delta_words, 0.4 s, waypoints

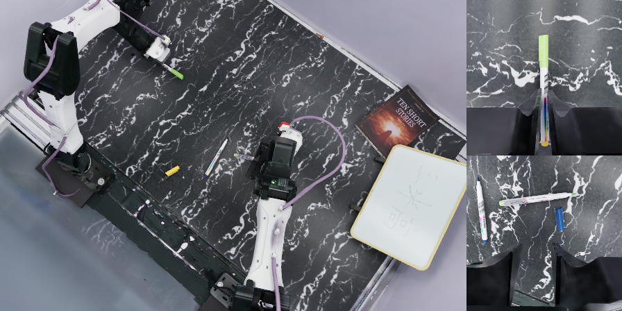R 79 1007 129, -2 91 42, 92 18 -35, 40. L -212 1062 461, 59 72 -37, -56 3 -83, 9. Camera 1101, 0 99 17, 100 0 0

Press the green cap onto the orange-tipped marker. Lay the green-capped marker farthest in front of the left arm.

R right 13 down 16 near 15 tipnear 7 ccw 7 tipright 5 open 1 L left 8 down 9 near 12 tipnear 4 cw 4 tipright 3 close 9
